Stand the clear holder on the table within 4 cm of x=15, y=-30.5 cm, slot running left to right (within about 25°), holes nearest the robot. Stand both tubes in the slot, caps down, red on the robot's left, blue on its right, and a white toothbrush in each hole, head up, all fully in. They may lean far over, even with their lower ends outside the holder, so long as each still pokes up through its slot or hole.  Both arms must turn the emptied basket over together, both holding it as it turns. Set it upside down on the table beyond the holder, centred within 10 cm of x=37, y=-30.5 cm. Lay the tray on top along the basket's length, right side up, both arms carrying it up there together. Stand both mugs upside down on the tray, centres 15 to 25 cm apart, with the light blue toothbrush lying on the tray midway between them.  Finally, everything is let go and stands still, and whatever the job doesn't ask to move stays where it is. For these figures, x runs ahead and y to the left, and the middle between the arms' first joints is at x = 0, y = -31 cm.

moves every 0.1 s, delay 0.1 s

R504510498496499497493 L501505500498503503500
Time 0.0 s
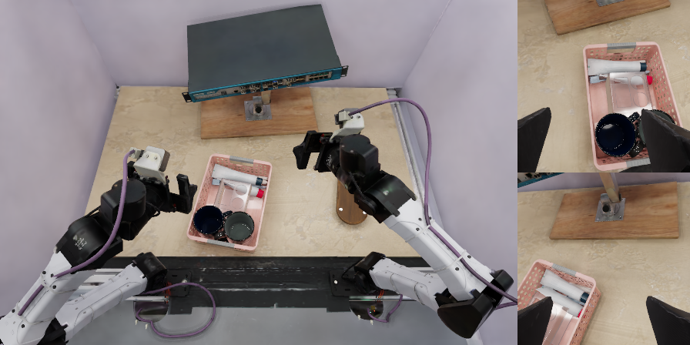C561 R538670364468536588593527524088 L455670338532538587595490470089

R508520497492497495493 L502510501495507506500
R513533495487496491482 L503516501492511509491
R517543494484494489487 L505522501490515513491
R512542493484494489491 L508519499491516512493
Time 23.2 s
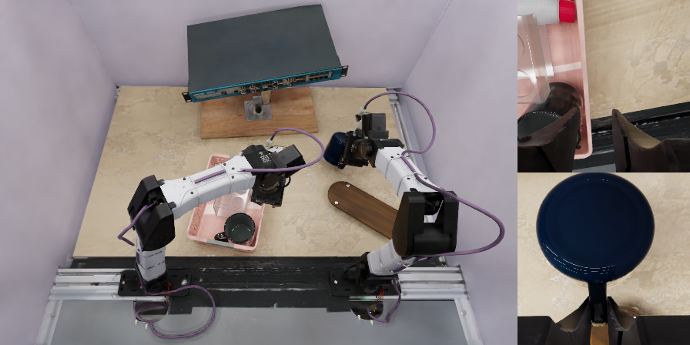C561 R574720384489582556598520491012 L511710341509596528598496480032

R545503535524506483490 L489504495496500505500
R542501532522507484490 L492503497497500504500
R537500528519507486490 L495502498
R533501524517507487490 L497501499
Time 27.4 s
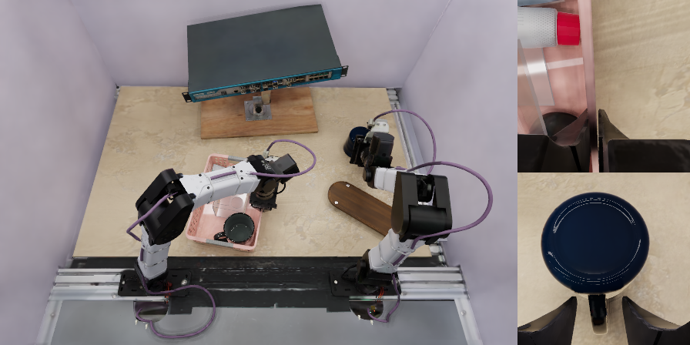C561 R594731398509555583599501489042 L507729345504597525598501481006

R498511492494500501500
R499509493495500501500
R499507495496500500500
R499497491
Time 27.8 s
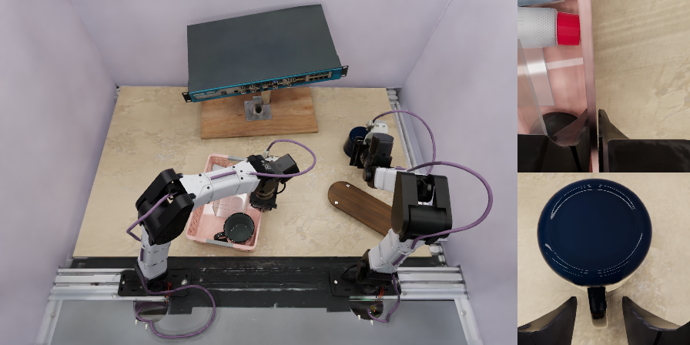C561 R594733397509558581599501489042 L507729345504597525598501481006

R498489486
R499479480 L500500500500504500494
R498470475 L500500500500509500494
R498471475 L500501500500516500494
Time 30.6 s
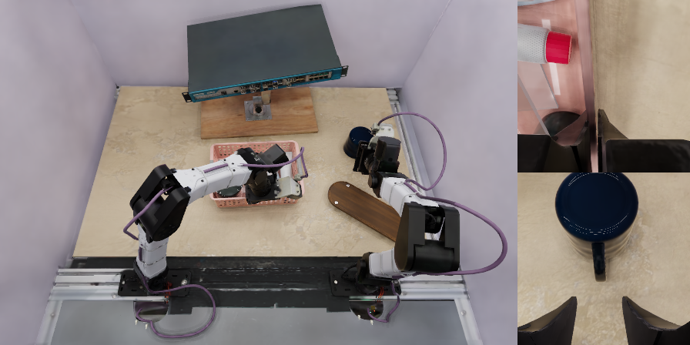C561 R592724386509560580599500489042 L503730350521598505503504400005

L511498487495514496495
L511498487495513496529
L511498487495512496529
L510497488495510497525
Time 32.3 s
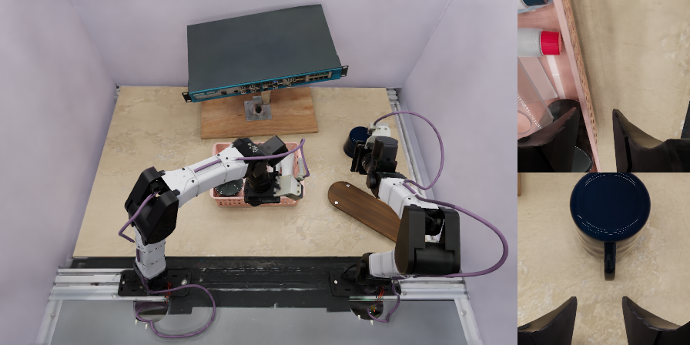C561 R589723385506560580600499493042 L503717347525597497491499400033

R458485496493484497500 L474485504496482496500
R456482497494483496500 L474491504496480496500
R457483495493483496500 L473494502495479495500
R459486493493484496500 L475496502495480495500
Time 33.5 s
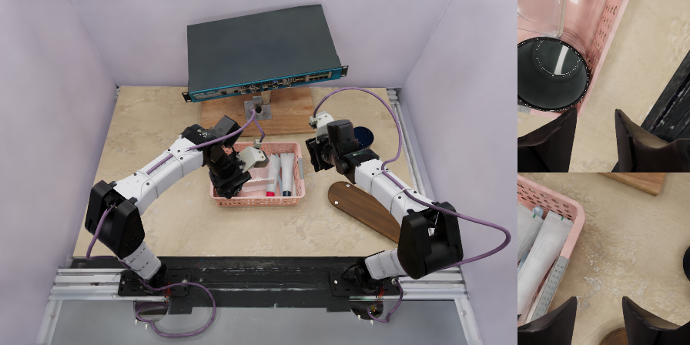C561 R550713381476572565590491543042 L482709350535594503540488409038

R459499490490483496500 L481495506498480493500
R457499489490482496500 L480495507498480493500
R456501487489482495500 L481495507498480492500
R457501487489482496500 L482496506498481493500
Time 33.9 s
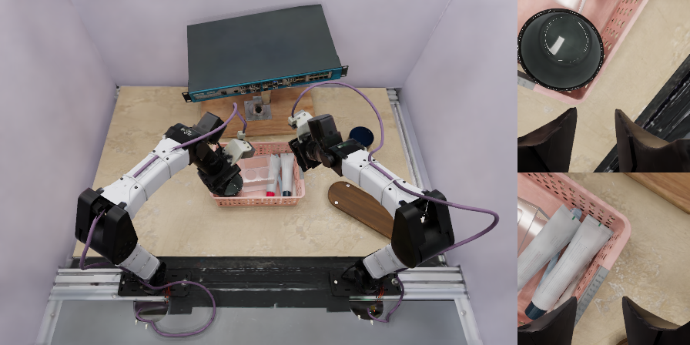C561 R538711380471577557582490557042 L476707351538592507555484418038

R454501487489481496494 L480496506498480493500
R455503485488481496494 L480495507498479493500
R458503486489482496495 L481496506498481493500
R456504485489481496500 L480496507498480493500
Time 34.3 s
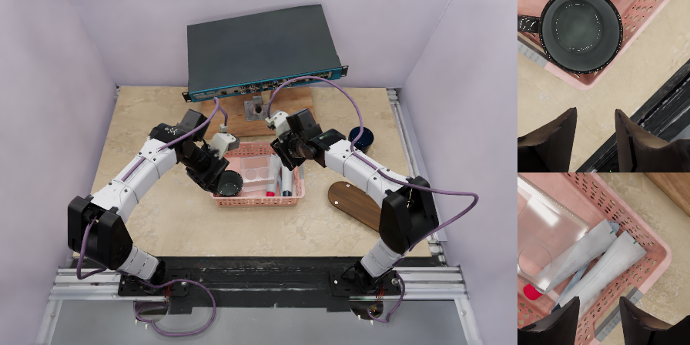C561 R525710379465581546571490570036 L470705352540591512568479430038

R456505483488480495500 L480496506498480493500
R458504484489482496500 L481497505498481493500
R456506483488481496494 L480496506498480493505
R457507480487480495494 L480496506498480493505
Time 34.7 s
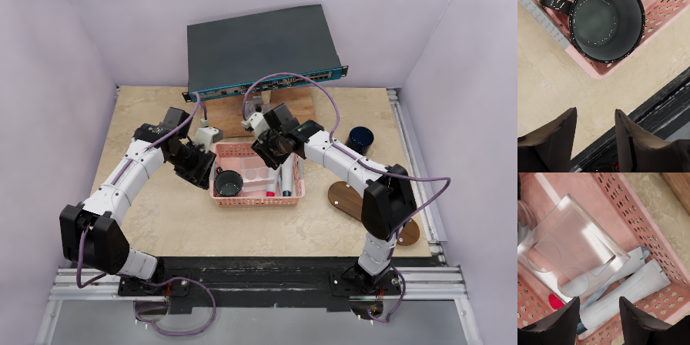C561 R512711378462585536557492581035 L463703354541590516579474444039

R460507482488481495500 L481497505498481493500
R464508481488483495500 L478497505498479493500
R470509479488484495500 L475496505497477493500
R480507482490488496500 L471495506497474492500
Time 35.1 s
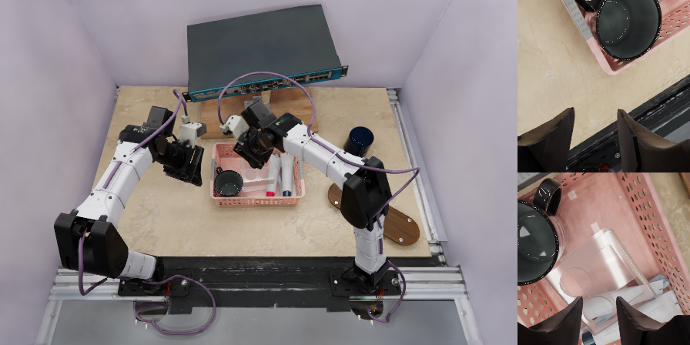C561 R499711377460588525544494590030 L457702355542588522586469460042

R489506484491492497500 L472495506496474492500
R498505484492495498500 L480497503497480493500
R499503487493497499500 L484498501497483494500
R497503489494497500500 L486499501497486494500
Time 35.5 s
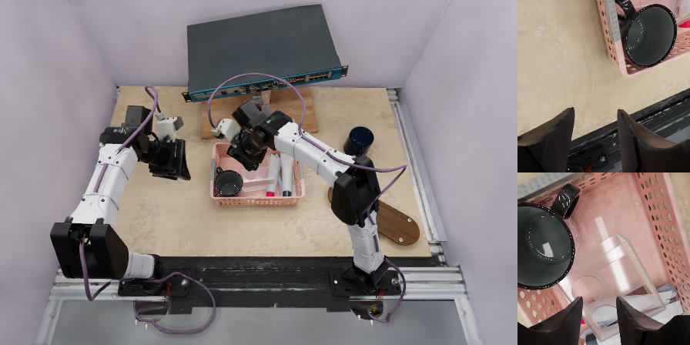C561 R496712375461590520538496593030 L449700357541587529591463481042

R497503490494497500500 L485499501497486495500
R497502492495498500500 L486499501498487495500
R497502494496498500500 L490499500499490496500
R498502495 L491498501499490496500
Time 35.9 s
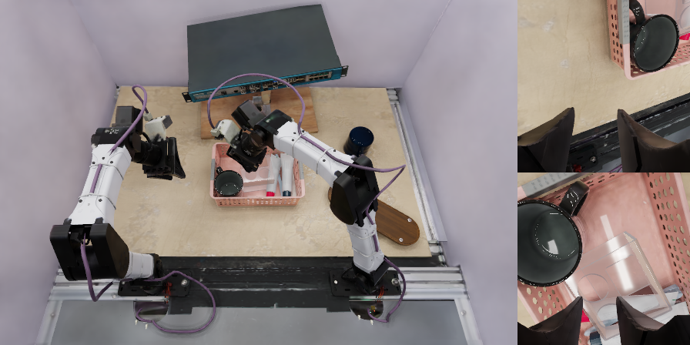C561 R496712373461591516536500593030 L445699358540586531591460493042

R499501497 L490498501499490496500
L489498501499490496500
L490498501500491497500
L493498501501494497500
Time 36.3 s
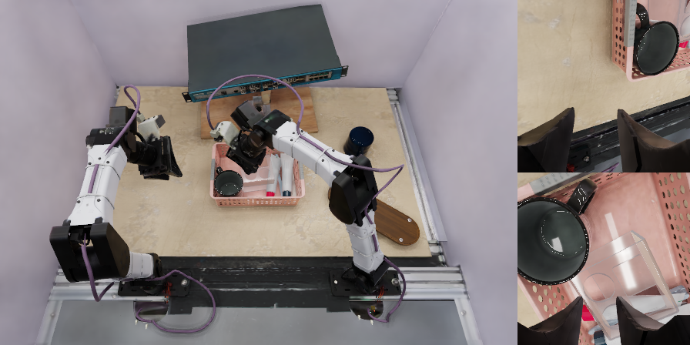C561 R495713372461591513535502594030 L443699358539586533591458501042

L496498501501496498500
L497499501501497498500
L497499501501497499500
L497499501502497499500
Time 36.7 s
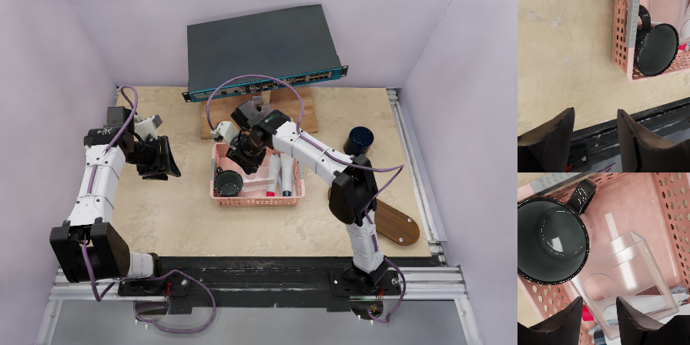C561 R495713372461591513535502594030 L442699358539586533590457503042

L497499501502497499500
L498500501
L499502502
L500503503
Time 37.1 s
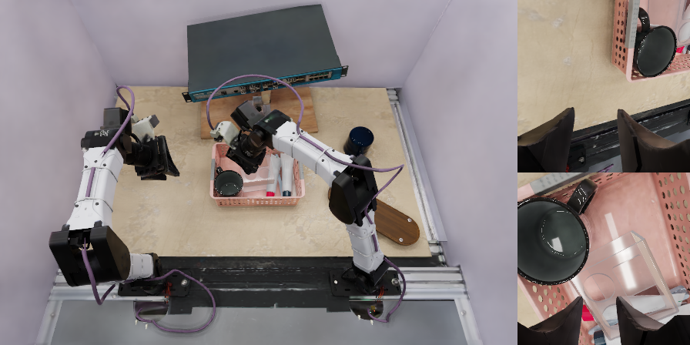C561 R495713372460591513535502594030 L441698358539585535590456505042

L500502503
L500501502
hold
hold
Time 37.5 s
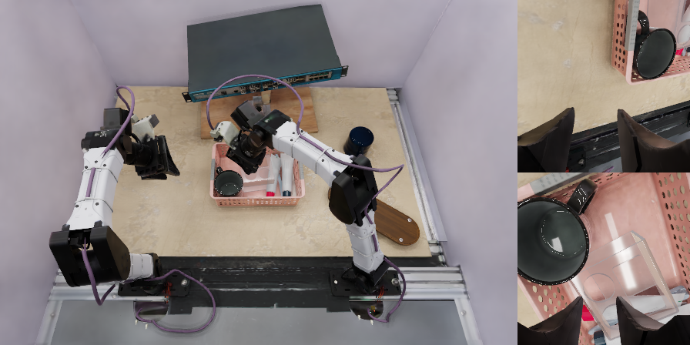C561 R495713372461591513535502594030 L441698358539585536590456505042

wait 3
R487505502
R475509502501498500500
R464516502500497500500
R460522499500496499500
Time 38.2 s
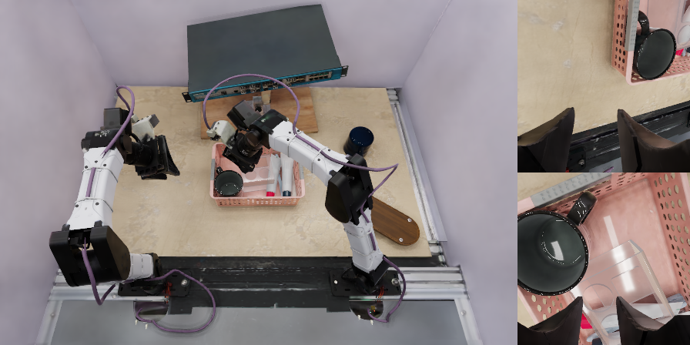C561 R491714373459590513533501594030 L441698358539585536590456505042

R474517498
R487519499
R498520500
R500524503
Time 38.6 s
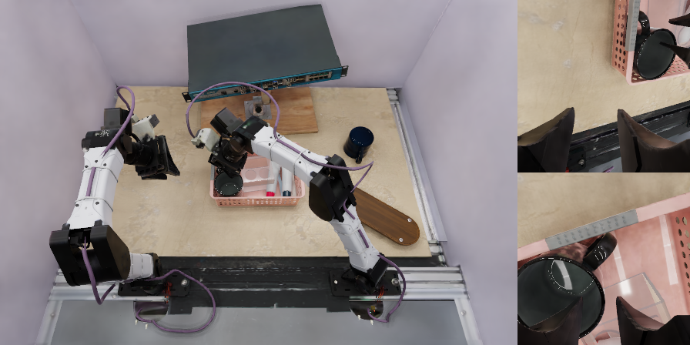C561 R481720373459591511528501596030 L441698358539585536590456505042

R502533501499503498500
R504529499498503498500
R504520499498503498500
R504513498498503498500
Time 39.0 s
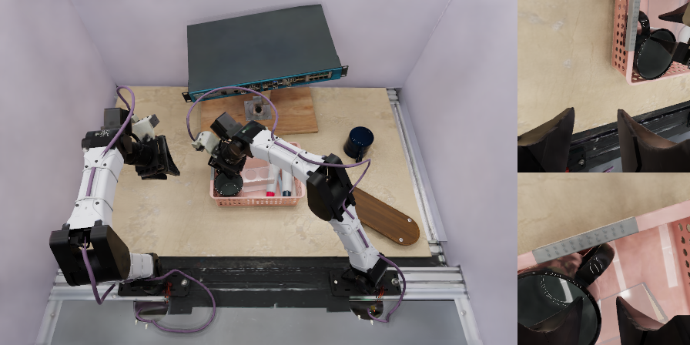C561 R480726374458590512529500596030 L441698358539585536590456505042

R505509498498502498500
R506510497498502498500
R506510497498502498500
R506509497498502498500
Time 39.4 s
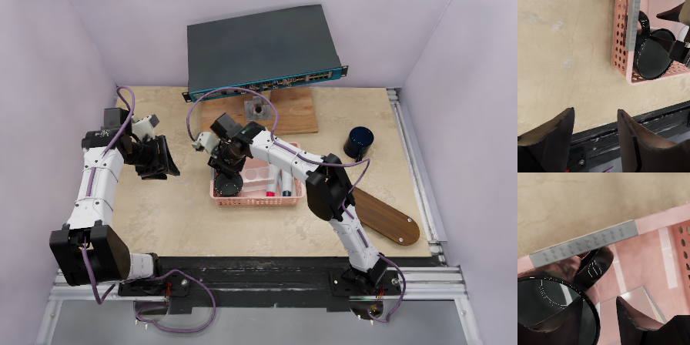C561 R480727374458590513529500596030 L441698358539585536590456505042

R505505498498502498500
R503501500499501499470
R502500500500501499470
R502500500500501499482
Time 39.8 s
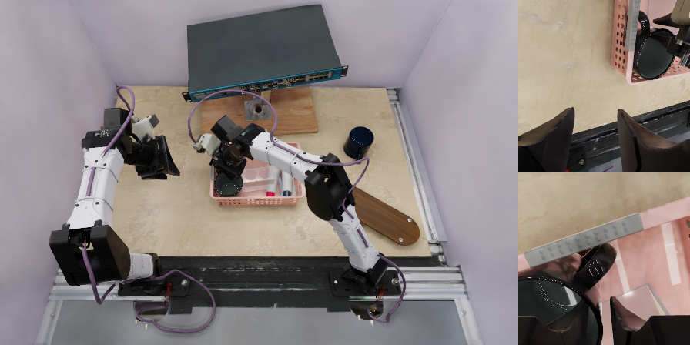C561 R481728373460591512530501595013 L441698358539585536590456505042

R501500499500500500494
R501500500500500500494
R501500499500500500494
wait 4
R503500499499504500494
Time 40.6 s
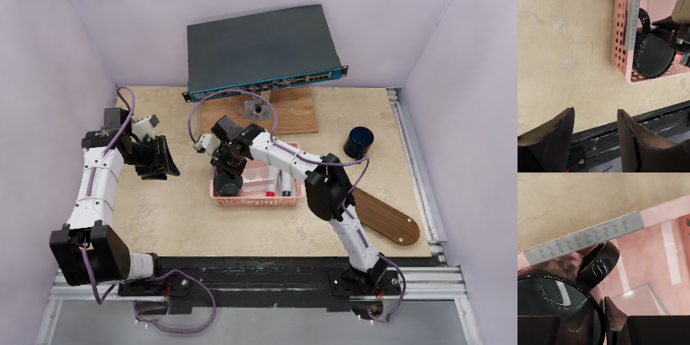C561 R481728373460591512531501595008 L441698358539585536590456505042

R504499499499508500494
R506499498499515500494
R508498498499519499494
R509498498499520499494 L501498501498497497500
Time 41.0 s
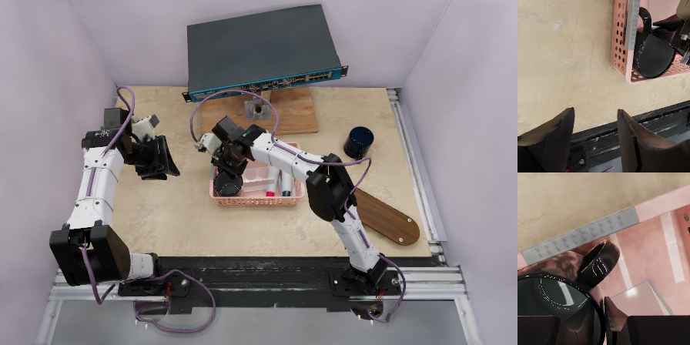C561 R482728373460590515537501593008 L441698358539585536590456505042

R508497498500518499494 L502497501496494494500
R506497498500513499494 L504493503492490489500
R504497499500508498494 L505489504490486484500
R503497499500505498494 L506484507489483482500
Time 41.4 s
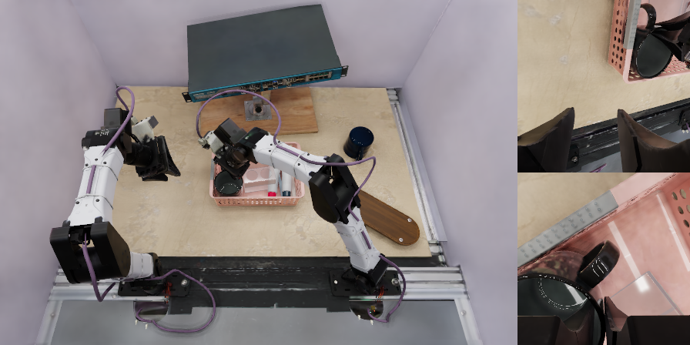C561 R483728373462590520550502587008 L442699358541585533587453513042

R503497499500503498494 L508479508489482481500
R503497499500503498494 L509477508489482480500
R503497499 L509476508489482479500
R502486499501500499494 L508476508488482479500
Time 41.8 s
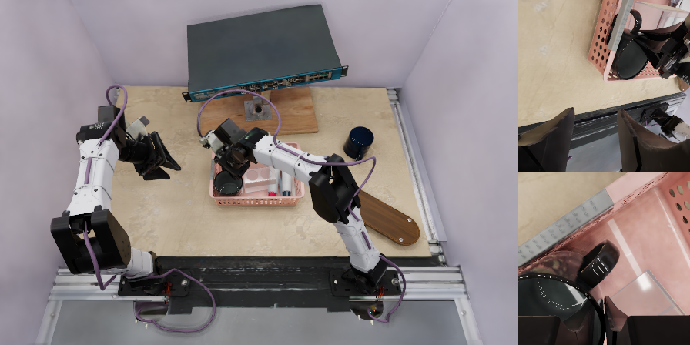C561 R484728373463590521552502585008 L443697360549582530575443533042

R501475499501498499494 L508475509487483479500
R501461498502496500494 L508474510487484479500
R500446500503495503494 L508474510487484479500
R495448502504495506494 L507478507490488483500
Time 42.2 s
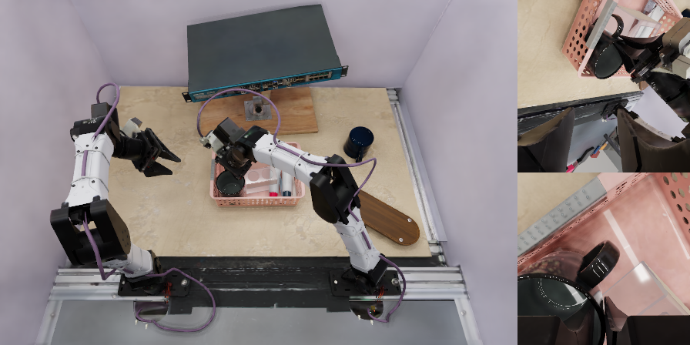C561 R486726372468592521554500584008 L444692362558576529557436552042

R492441502506495509494 L506479506492489485500
R492434501508495512494 L505479507492490486500
R492422501509495514494 L504478508492489485500
R492426502509495514494 L502481507494492488500
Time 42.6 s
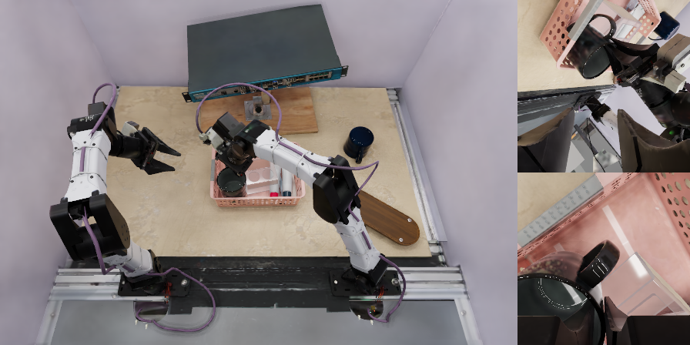C561 R487720372469593520554500584008 L445689364564571528543436563042

R490434503509495513494 L502485505497494492500
R492434501511493514494 L502483506495494491500
R495431498512492515494 L502480508493492488500
R495428498513491516494 L502479509492491487500
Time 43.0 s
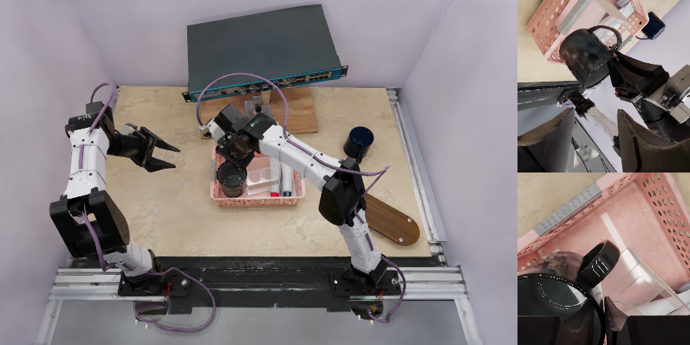C561 R488710371466591523553498585008 L446687365568568528534437570042

R500430494518487518494 L501477510490489484500
R504440490520482519494 L501475510488488482500
R506453487522478518494 L500472512486486479500
R501454491524476520494 L500471513485486478500
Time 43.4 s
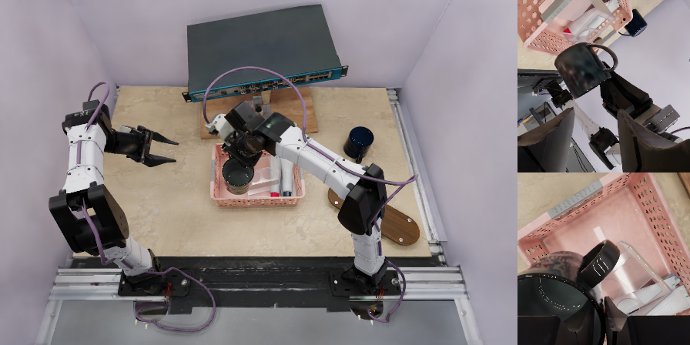C561 R493700367459587529547493588008 L445684368573563528520442579042

R494451497527474523494 L500470514484486477500
R491449499528474524494 L500469514483486477500
R491447499529473525494 L505468513482489477500
R493445500530474525494 L510468512482491477500
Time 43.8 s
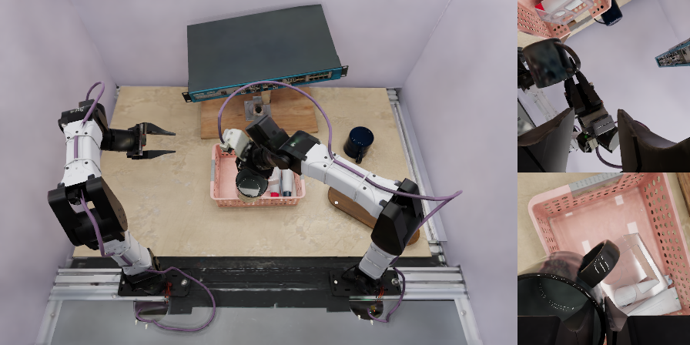C561 R500698361447579531530484594008 L445679372579554529499453588042

R492446501528475524494 L525471505484499480500
R490447501527477523494 L537476498487505484500
R487447501525478522494 L549478491490511487500
R484452503521482519494 L537481492493508490500
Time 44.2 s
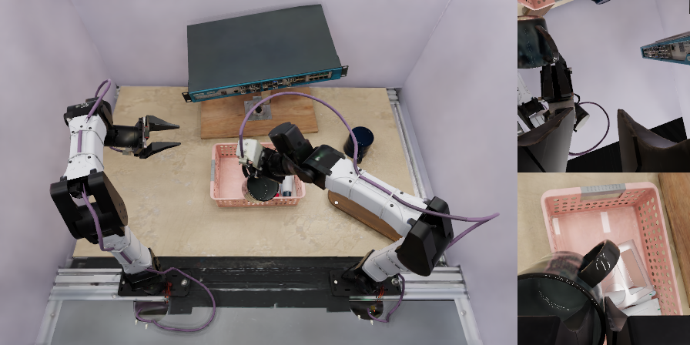C561 R504694358435569532516472595008 L451675373586545523493467594043

R486453502521482518494 L534483490495508492500
R488453501522482519494 L533485488496509493500
R492453498523481519494 L541486484496513494500
R491453499520483518494 L534486486497511494500
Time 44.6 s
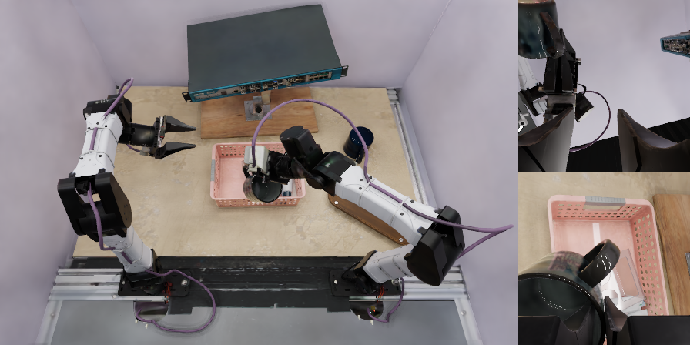C561 R506692357428562530508464593008 L462673370590542511501472596043

R489449499521482519494 L533487484497511494500
R489450498522481519494 L531487483497510495500
R493452495524480519494 L537487478497513495500
R492454495521483517494 L531488481497511495500
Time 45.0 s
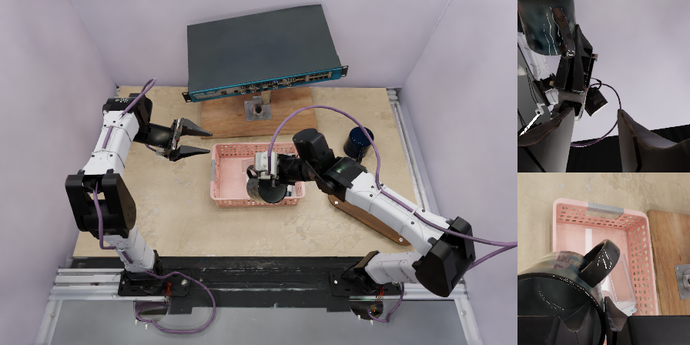C561 R508690355422556528502457590008 L473672365591541498514474596043

R491451495522482518494 L529488480497510495500
R490451496522482518494 L526488482497509496500
R492453496522482517494 L527489480497510496500
R492455496521483516494 L527489480497510496500
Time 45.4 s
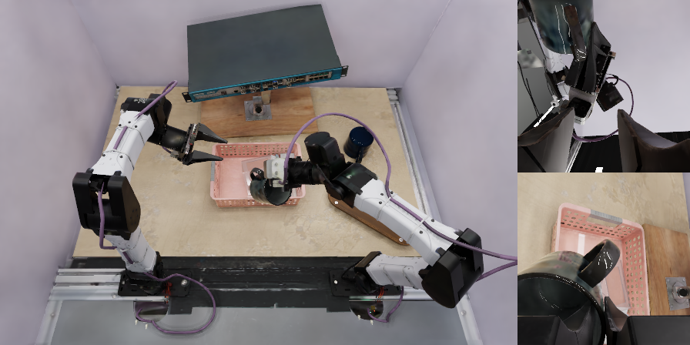C561 R511688353416549525496451587008 L482672359591540487525475594043

R490454496520484516494 L520489485498507496500
R490456496519485515494 L515489489498505496500
R490458496518487514494 L513489491498505497500
R490458497518488514494 L512490491498504496500
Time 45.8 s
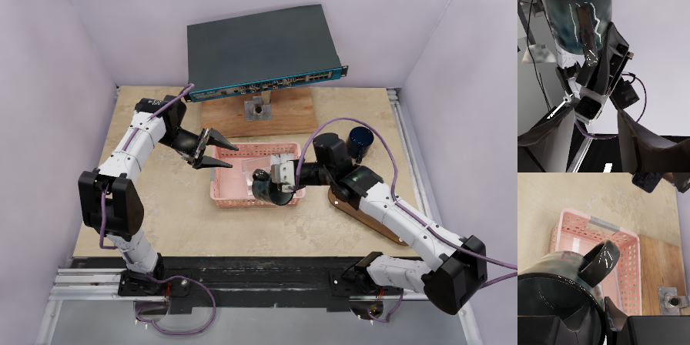C561 R512686352413545521493446584008 L488672354589540479533476591043

R490459497517488514494 L511490492498504496500
R491459498517489514494 L510490492498503496500
R492460499517489513494 L510490493498503497500
R492460498517489513494 L510490492498504497500
